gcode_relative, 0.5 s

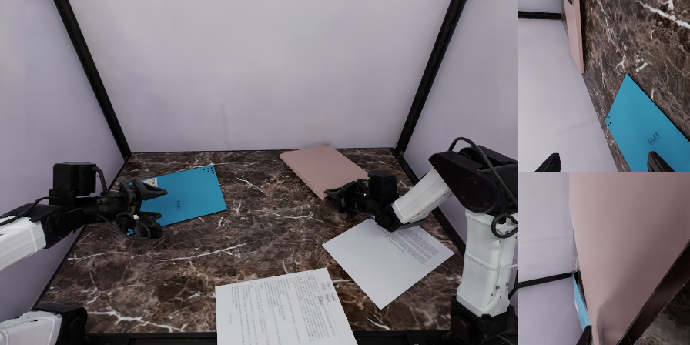R 428 -212 48, 69 61 -38, -30 -23 -92, 19. L 273 263 180, 57 -67 -48, -32 36 -88, 65. Camera -185 2 657, 77 1 -64, 0 -100 -2

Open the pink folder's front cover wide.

T1 G91 G1 X-1.3 Y1.3 Z-0.5 A0.4 B0.2 C0.5 S0.0
T2 G91 G1 X0.0 Y0.0 Z0.0 A0.0 B0.0 C0.0 S65.4
